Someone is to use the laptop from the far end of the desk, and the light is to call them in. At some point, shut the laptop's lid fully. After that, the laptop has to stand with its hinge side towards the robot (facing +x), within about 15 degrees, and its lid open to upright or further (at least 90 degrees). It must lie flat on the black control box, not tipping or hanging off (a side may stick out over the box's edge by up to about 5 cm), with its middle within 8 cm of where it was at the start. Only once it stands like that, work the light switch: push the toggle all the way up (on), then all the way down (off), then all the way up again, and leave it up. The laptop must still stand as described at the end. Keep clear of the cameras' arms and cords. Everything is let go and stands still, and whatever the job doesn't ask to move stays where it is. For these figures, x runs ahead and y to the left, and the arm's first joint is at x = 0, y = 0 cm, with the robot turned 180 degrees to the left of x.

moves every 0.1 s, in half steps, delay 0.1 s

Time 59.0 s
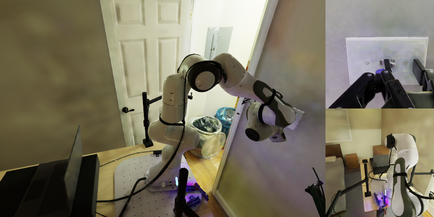C532 R683624429588501547501400501036e535551397

R448498479502498498540
R450496477502498498536
R456494482502498498527
R462494488502500498518
R464498494502500498508
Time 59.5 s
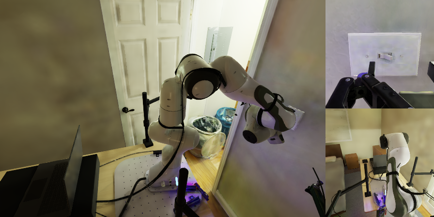C532 R678623425588501547501400500079e531550386

R466500496
R466502494
R466502492
R470502494
R476504496
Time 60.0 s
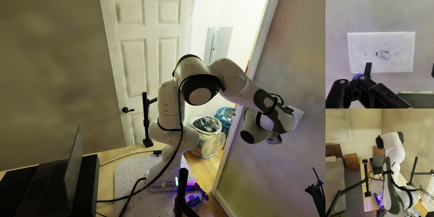C532 R675622424588500547500400499084e528551380

R480506498
R484508500
R486508502
R486510502
R488508500
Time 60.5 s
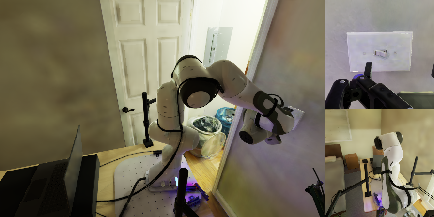C532 R673621423588499547500400499084e526551377

R492504500
R496502498
hold
hold
hold
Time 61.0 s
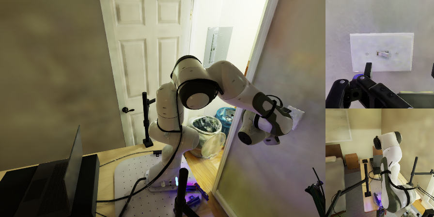C532 R672622423588499547500400499084e526551376

hold
hold
hold
hold
hold
